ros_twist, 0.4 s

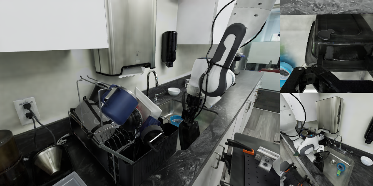R 406 -134 64, 12 -3 -99, 20 98 0, 75. Camera 241 564 472, 54 -77 -34, -82 -57 -1

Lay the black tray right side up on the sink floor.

twist: {linear: {x: -0.053, y: 0.010, z: 0.002}, angular: {x: 0.00, y: 0.00, z: 0.00}}
gripper: {position: 0.075}
